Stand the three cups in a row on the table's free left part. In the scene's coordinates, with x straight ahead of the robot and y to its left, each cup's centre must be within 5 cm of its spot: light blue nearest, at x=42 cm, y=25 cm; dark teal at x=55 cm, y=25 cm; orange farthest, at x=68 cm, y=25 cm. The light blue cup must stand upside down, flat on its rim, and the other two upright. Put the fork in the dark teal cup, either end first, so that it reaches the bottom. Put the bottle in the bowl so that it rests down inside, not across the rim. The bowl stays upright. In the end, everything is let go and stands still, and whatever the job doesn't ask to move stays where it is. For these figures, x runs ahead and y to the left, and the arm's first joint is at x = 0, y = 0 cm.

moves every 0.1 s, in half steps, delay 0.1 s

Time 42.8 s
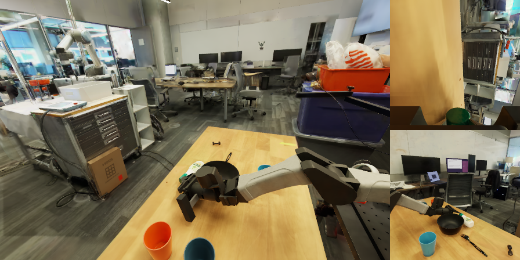C526 R484628377423538551469407522032

R468394479503500508490
R464392473505500509490
R463390475507500510490
R459390473506500511490
R454382471507498514490
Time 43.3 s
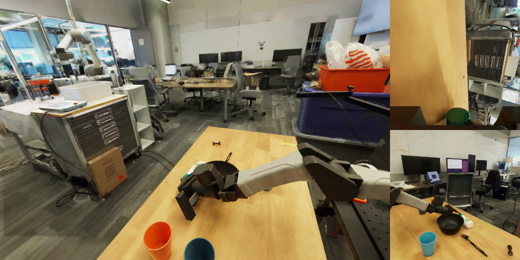C526 R485627376427544552464410525031

R450374469508496517490
R448374473509496519490
R451374478510496522490
R451374483511496525490
R454380486512496527490
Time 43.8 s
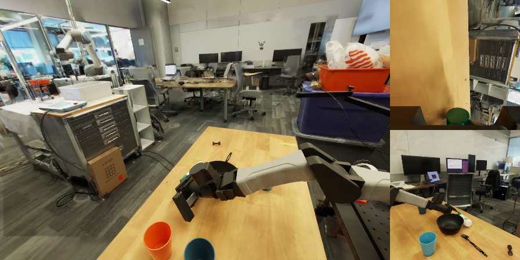C526 R484627374429549551460413528031

R453378488514496528490
R450376489513496530490
R452378490513496530490
R457384494512498527490
R469404502510498522490
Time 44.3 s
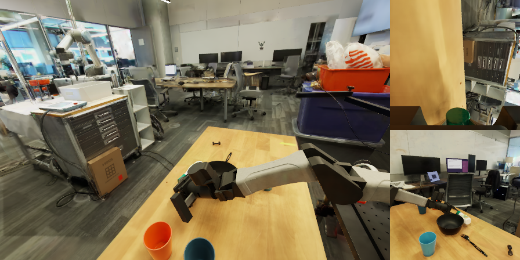C526 R481620371426544551464410525031

R483440508507500514490
R500486509
R508524508
R512546503498500490490
R511548500498500490490
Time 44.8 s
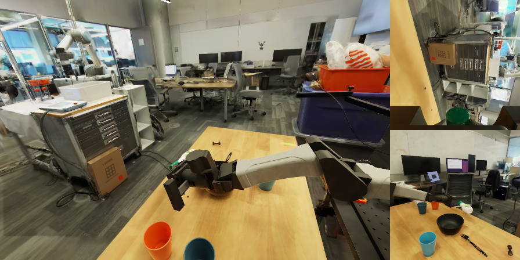C526 R476606372421533552474406521031

R512548499496500489490
R510546498496500489490
R510546498498500490490
R509544495497500492490
R508538497497500492490
R507528499498500495490
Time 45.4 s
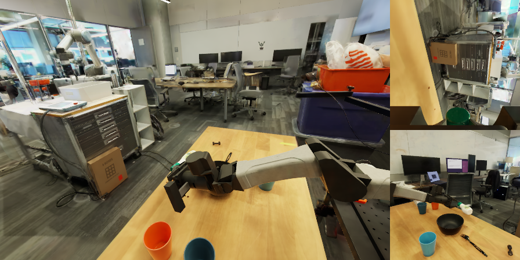C526 R477611372423536552471407521031

R503514499
hold
R498492499
R497490501
R497490501
R497488501
R497488501
R497490501
R497490501
R497490501
R497490501
R500440500503500508490
R503390499505500513490
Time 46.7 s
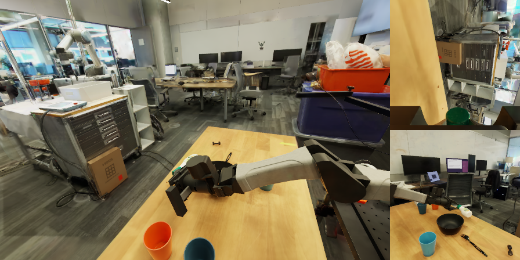C526 R478614371423538552469408522031

R522364499502502516490
R507348503505502524490
R492358508506502527490
R502368510505502528490
R533402504488510523490
